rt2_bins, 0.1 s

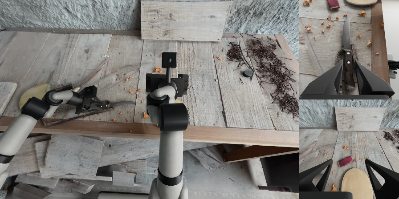R 670 -241 187, 87 0 -50, 0 -100 0, 89. L 623 45 19, 10 -67 -73, -99 -12 -2, 32. Base. Camera 333 -207 624, 48 4 -88, 5 -100 -2

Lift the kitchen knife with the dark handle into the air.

0 128 128 128 128 128 128 3 128 127 130 128 127 127 163 128 128 128
